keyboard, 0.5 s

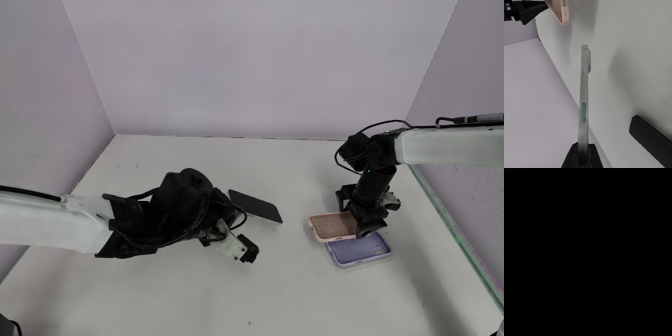R 261 538 413, -6 100 0, -25 -2 97, 75. L -27 448 371, 58 53 62, -52 83 -21, 8. Camera 594, 1 66 76, 100 -1 0

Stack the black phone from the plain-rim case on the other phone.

R> d20 f3 s3 i3 q5 l4 x40 L> a59 f25 w15 q6 l4 x8
